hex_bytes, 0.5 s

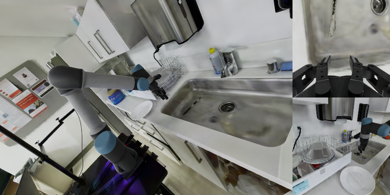R -168 508 884, 19 97 -13, 59 -22 -78, 40. Camera 751, -27 43 86, 84 54 0

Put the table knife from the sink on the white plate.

D6E80CBEFA2C71595F874
